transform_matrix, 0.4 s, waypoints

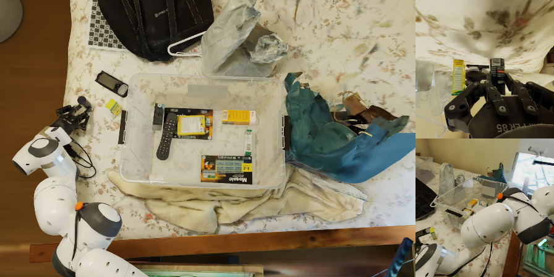R 698 431 63, 79 -42 -44, 47 88 0, 34. Camera 251 -68 1423, 24 1 -97, 3 -100 0
matrix: -0.391 0.470 0.791 0.698 0.211 0.883 -0.420 0.431 -0.896 0.003 -0.444 0.063; gripper: 0.034

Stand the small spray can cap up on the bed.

matrix: -0.392 0.472 0.789 0.697 0.213 0.881 -0.422 0.430 -0.895 0.003 -0.446 0.064; gripper: 0.060
